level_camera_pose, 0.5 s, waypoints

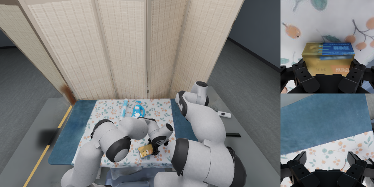R 362 810 554, 0 100 0, -35 0 -94, 85. L 60 1083 392, -40 90 -14, 32 0 -95, 76. Camera 1110, -2 71 71, 100 3 0
R590702389500600500465500406085 L515771348460590486532500405076

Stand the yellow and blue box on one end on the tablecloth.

L511746352515599499523495403076
